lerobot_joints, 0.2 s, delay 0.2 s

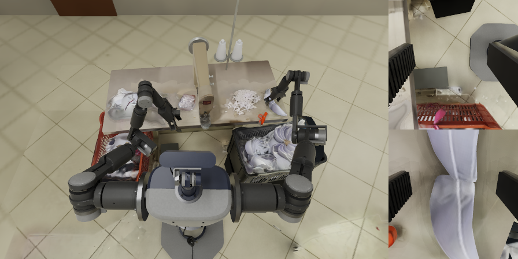R joints -30 61 75 -53 27 98 -27, 700 -528 26, 21 -6 -98, 33 -94 13, 74. L joints -140 -110 125 -111 -48 136 6, 412 68 203, 1 -36 -93, -100 -3 1, 65. Camera -177 -26 1200, 49 1 -87, 1 -100 -1
{"right_j1.pos": -30.4, "right_j2.pos": 61.3, "right_j3.pos": 75.2, "right_j4.pos": -52.7, "right_j5.pos": 27.1, "right_j6.pos": 97.8, "right_j7.pos": -27.1, "right_grip.pos": 99, "left_j1.pos": -140.1, "left_j2.pos": -110.2, "left_j3.pos": 124.6, "left_j4.pos": -111.2, "left_j5.pos": -48.0, "left_j6.pos": 136.3, "left_j7.pos": 6.4, "left_grip.pos": 87}

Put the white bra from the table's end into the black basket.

{"right_j1.pos": -30.5, "right_j2.pos": 61.4, "right_j3.pos": 75.2, "right_j4.pos": -52.3, "right_j5.pos": 27.1, "right_j6.pos": 97.5, "right_j7.pos": -27.7, "right_grip.pos": 94, "left_j1.pos": -140.1, "left_j2.pos": -110.2, "left_j3.pos": 124.6, "left_j4.pos": -111.2, "left_j5.pos": -48.0, "left_j6.pos": 136.3, "left_j7.pos": 6.4, "left_grip.pos": 88}
